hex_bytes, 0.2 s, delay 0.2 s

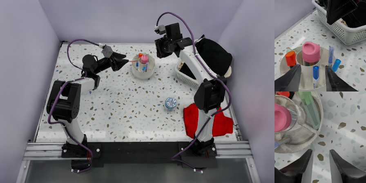R 148 752 648, -33 73 60, 88 0 48, 22. L -47 719 585, 88 -13 46, 47 -1 -88, 29. Camera 945, 2 88 47, 100 -3 0

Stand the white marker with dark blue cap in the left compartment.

8047FD800800800800BEA800800800800800800A6E
